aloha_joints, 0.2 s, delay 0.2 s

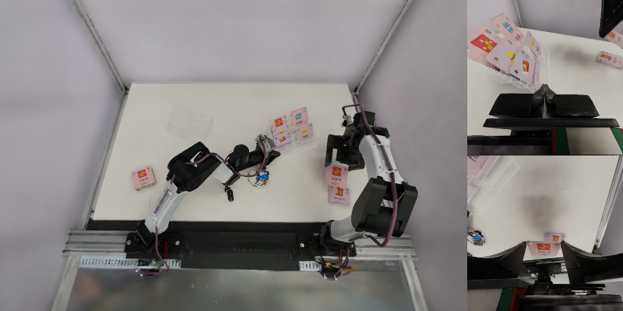R joints -13 84 65 -55 -3 -3, 272 -363 103, 28 -1 -96, -17 -99 -4, 78. L joints -48 134 64 70 16 1, 354 -153 41, 42 -90 -7, -91 -42 -2, 0. Camera -179 11 941, 50 2 -87, 2 -100 -1
[-0.833, 2.341, 1.109, 1.224, 0.285, 0.012, 0.00, -0.234, 1.465, 1.127, -0.954, -0.051, -0.058, 0.86]

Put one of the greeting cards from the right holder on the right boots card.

[-0.832, 2.351, 1.109, 1.174, 0.287, 0.008, 0.00, -0.359, 1.471, 0.938, -0.869, -0.030, -0.170, 0.80]
